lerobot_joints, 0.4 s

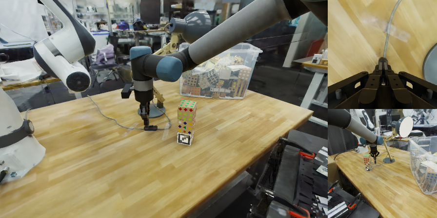R joints -186 -39 72 -123 -90 -41, 766 61 48, 0 0 -100, 58 -82 0, 1. Camera 368 486 431, 51 -71 -49, -82 -57 -2
{"j1.pos": -185.5, "j2.pos": -39.1, "j3.pos": 72.3, "j4.pos": -122.9, "j5.pos": -90.1, "j6.pos": -40.6, "grip.pos": 1}

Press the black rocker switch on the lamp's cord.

{"j1.pos": -185.5, "j2.pos": -40.4, "j3.pos": 72.0, "j4.pos": -121.5, "j5.pos": -90.1, "j6.pos": -40.6, "grip.pos": 48}
